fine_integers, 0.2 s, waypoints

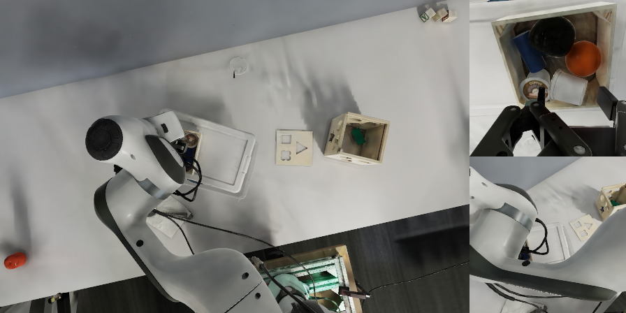R 638 259 209, 10 -9 -99, 52 85 -2, 64. Camera 519 84 963, 4 0 -100, -21 -98 -1
63832,25895,20901,8205,29111,-859,6422

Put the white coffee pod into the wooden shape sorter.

64397,25531,19096,8663,28759,-665,6471
